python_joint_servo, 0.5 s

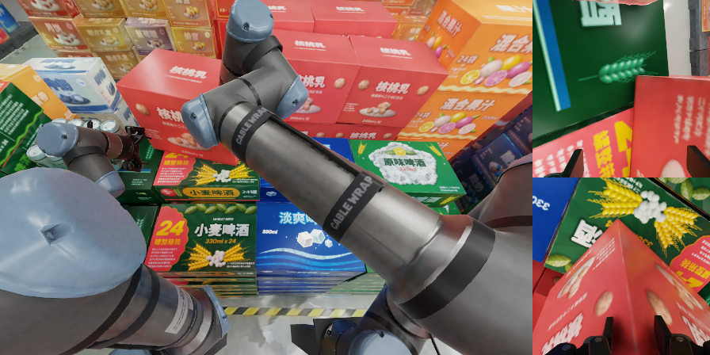R joints -50 -101 -86 -57 89 191, 610 80 1252, 36 27 -89, -49 87 7, 39. L joints -53 -99 -119 -25 64 -49, 609 388 1087, 59 -12 -80, 79 -15 60, 87. Camera 90 -10 1671, 56 -4 -83, -4 -100 2
right.servo_j([-0.870, -1.764, -1.497, -0.987, 1.546, 3.334])
right.gripper.move(0.039)
left.servo_j([-0.933, -1.722, -2.082, -0.442, 1.113, -0.863])
left.gripper.move(0.087)

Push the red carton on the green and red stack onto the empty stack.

right.servo_j([-0.935, -1.792, -1.458, -0.997, 1.605, 3.205])
right.gripper.move(0.001)
left.servo_j([-0.993, -1.707, -2.109, -0.387, 1.165, -0.959])
left.gripper.move(0.088)
